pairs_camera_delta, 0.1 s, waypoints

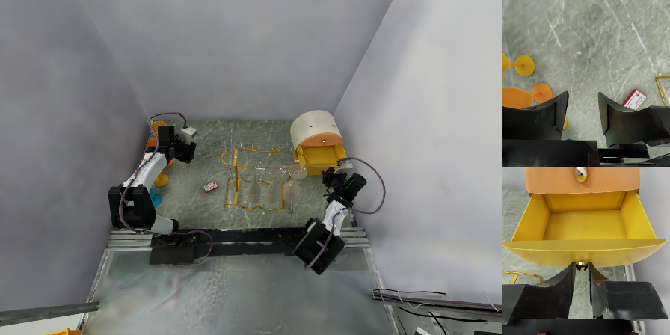R 363 23 950, -8 -68 73, 100 -4 8, 20. L -312 -66 971, 22 -18 96, 89 45 -12, 51. Camera 961, 4 -52 -85

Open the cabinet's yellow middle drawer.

R: position x=-2 y=+13 z=+2 rotation rx=+0.1 ry=+0.1 rz=-0.4 grip=-10 | L: position x=+42 y=+73 z=+5 rotation rx=+2.4 ry=+7.5 rz=+15.2 grip=+7
